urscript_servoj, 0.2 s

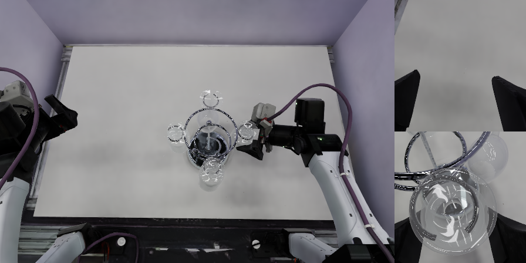R joints 1 80 58 -34 -62 -54, 304 -161 178, 24 89 -39, 97 -26 0, 69. L joints 15 67 57 -24 5 -13, 343 379 213, 82 13 -56, 30 -93 22, 86. Camera 71 -37 850, 35 2 -94, 2 -100 -1
servoj([0.0120, 1.4004, 1.0098, -0.5957, -1.0848, -0.9399]) # right
rq_move(51) # right
servoj([0.2543, 1.1629, 1.0017, -0.4241, 0.0874, -0.2225]) # left
rq_move(2) # left

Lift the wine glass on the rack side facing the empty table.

servoj([-0.0097, 1.3854, 1.0323, -0.6555, -1.0919, -0.9661]) # right
rq_move(106) # right
